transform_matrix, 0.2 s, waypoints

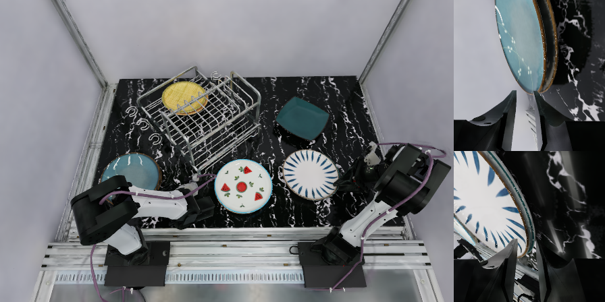R 232 -377 39, 28 55 -79, -37 -70 -61, 19. L 172 278 78, 68 57 -46, -29 -36 -89, 20. Camera -169 11 963, 50 1 -86, 0 -100 -1
right matrix: 0.887 -0.371 0.275 0.232 -0.462 -0.698 0.548 -0.377 -0.011 -0.613 -0.790 0.039; gripper: 0.019
left matrix: 0.669 -0.295 0.683 0.172 -0.739 -0.360 0.569 0.278 0.078 -0.885 -0.459 0.078; gripper: 0.020

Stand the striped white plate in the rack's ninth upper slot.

right matrix: 0.890 -0.356 0.285 0.237 -0.456 -0.708 0.539 -0.376 0.010 -0.610 -0.792 0.036; gripper: 0.020
left matrix: 0.681 -0.331 0.654 0.164 -0.730 -0.386 0.564 0.277 0.065 -0.861 -0.504 0.091
